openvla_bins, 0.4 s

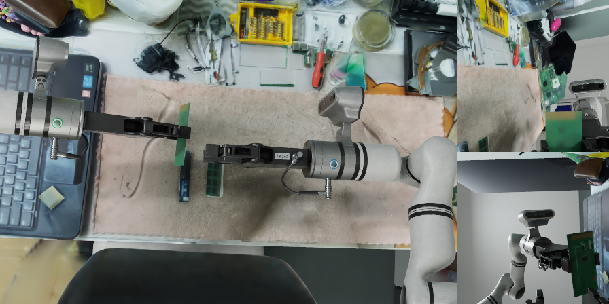R -21 3 664, -99 -6 -10, -11 13 99, 58. L -80 -29 694, 90 10 42, 42 -1 -91, 43. Camera 862, 10 -13 -99

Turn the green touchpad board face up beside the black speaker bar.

128 128 128 128 128 128 239 137 130 108 114 176 118 129
